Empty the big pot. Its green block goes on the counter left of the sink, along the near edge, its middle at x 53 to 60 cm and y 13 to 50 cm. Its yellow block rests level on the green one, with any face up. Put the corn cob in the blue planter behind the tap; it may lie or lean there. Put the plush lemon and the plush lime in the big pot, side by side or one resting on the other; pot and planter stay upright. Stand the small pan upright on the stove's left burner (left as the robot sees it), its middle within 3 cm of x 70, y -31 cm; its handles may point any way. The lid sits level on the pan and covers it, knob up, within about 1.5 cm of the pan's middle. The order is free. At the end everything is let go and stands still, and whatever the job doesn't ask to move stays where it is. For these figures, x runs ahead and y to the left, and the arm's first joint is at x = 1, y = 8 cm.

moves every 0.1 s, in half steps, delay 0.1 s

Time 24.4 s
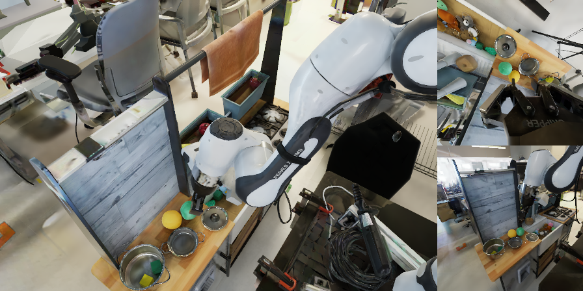C548 R482692362475597503487500401045e581554347

R455544445502498494500
R451552438501500492500
R454546449
R452550448501500496500
R454552453501498496500
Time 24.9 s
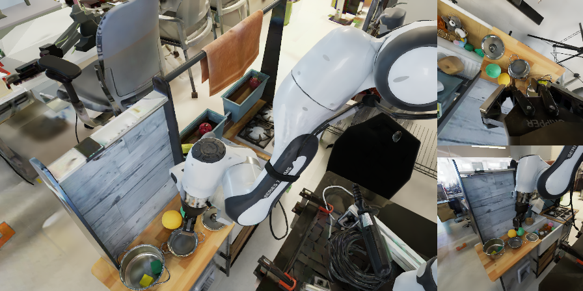C548 R478699349481598502487499401045e573557343

R456552454502498494500
R457550458502498494500
R460542468
R465540480
R470540488
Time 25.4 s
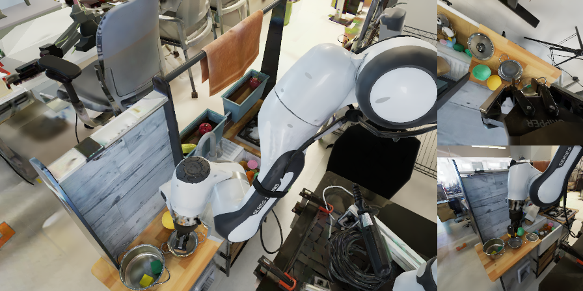C548 R475704341485599501488499401045e567561340

R473538493
R474538496
R473536493501500503500
R473534493
R473534493
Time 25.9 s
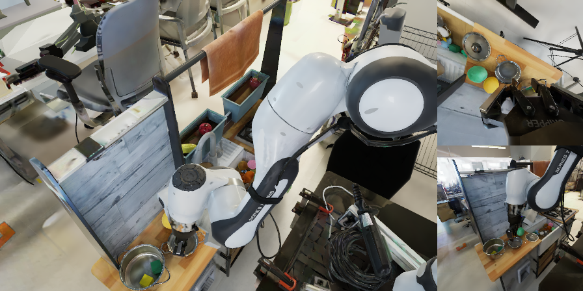C548 R474708340486599501487499401045e565564340

R475530494
R474526496
R475520498
R477516501504498506500
R477516501504498506500
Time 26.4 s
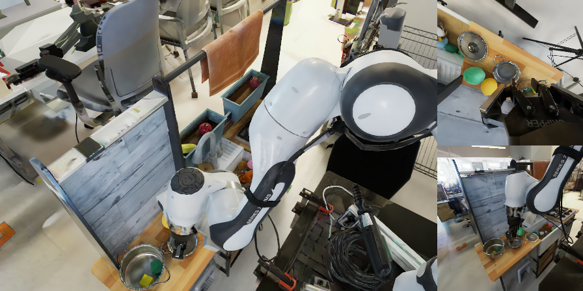C548 R473711339487599500487498401045e563566340

R477514499504498506500
R480514498
R484510497
R492506499
R495502503
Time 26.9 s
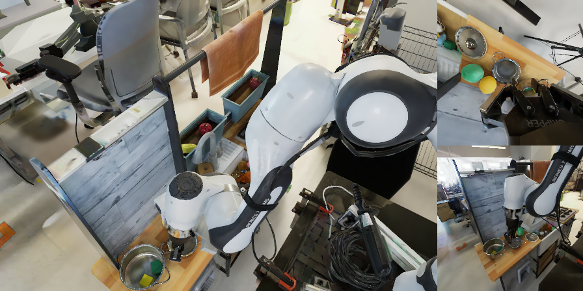C548 R471712338485599502488500401045e562568339

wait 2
R503496499
R504498499
R504498499
R504498499
R504498499
R504498499
R504498499
R504498499
R504498499
R504498499
R504498499
R504498499
R504498499
R503496499
R503496499
R501496498
R501496498
R502518501
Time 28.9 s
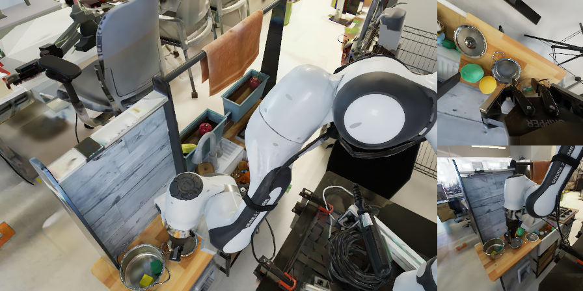C548 R470713339484599502488500401045e561569339

R502540501
R502558501
R498568499
R492570497
R484560499
R479552501
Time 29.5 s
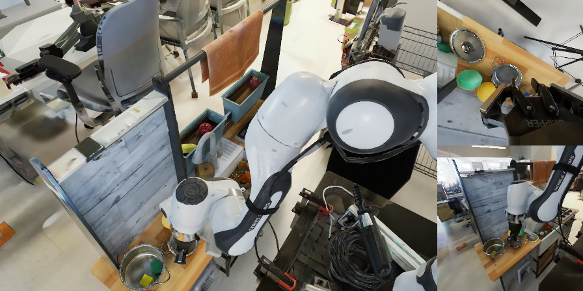C548 R474719338485599501488499401045e560572340

R476544503
R477542505
R477542505
R478542503
R480542504
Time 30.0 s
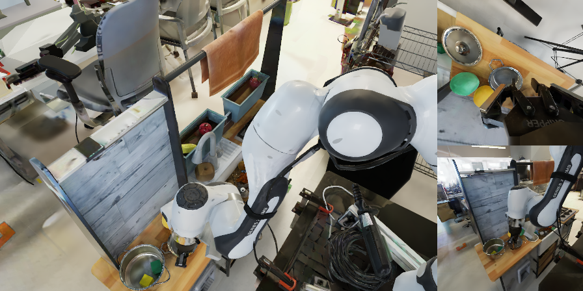C548 R473724338485599501488499401045e558576340

R480538504
R480532504
R480526504
R480522504
R480520504
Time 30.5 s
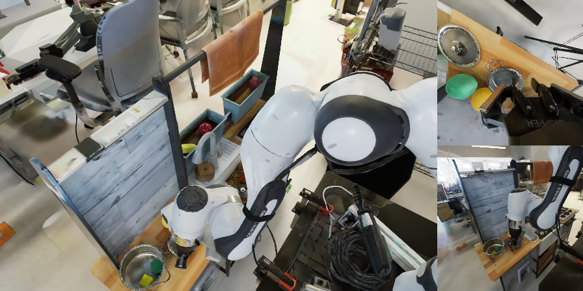C548 R473726338485599501488499401045e557578339

R482520503
R489516501
R494510500
hold
hold
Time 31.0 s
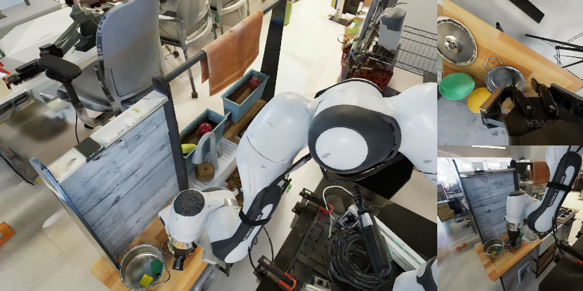C548 R471729338484599502488500401045e556581339

R501494503
R504494501
R504496499
R504496499
R504496499
R504496499
R504496499
R504496499
R504496499
R504496499
R504496499
R504496499
R504496499
R504496499
R504498499
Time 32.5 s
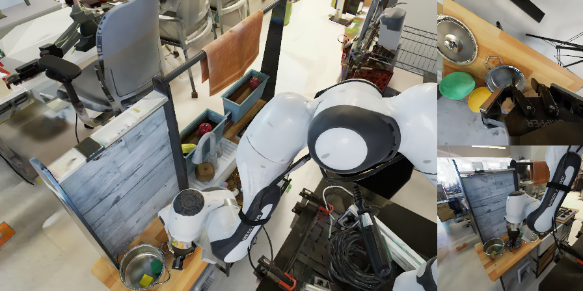C548 R470729339484599502488500401045e556581339

hold
hold
hold
hold
hold
R498500499498500499460
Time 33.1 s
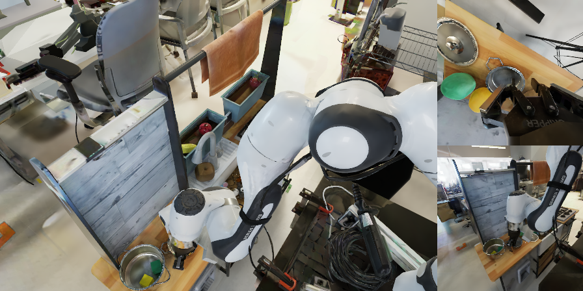C548 R471729339484599502488500401045e556581339

R498500499498500499460
R498500499498500499460
R499500497500500500467
R499502497501500498476
R499502497501500498485
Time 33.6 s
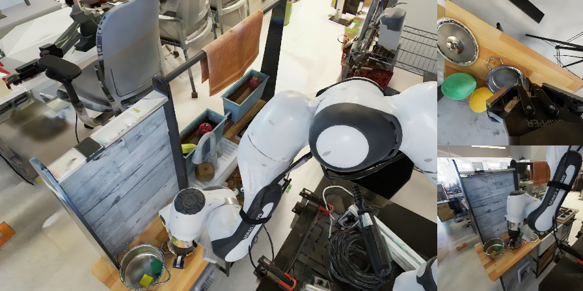C548 R471729339484599502487500401009e556581339

R499502497501500498491
R501502498501500498491
R500502500501500498491
hold
hold
